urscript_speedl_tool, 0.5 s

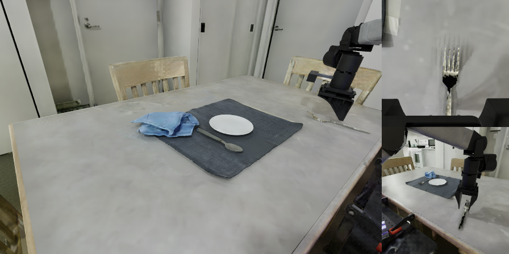R 533 275 643, -5 100 -1, 55 4 84, 38. Camera 314, 2 47 88, 100 -5 0

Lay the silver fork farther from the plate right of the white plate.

speedl(in_tool([0.001, -0.001, 0.037, 0.00, -0.02, 0.00]), a=5)
rq_move(126)
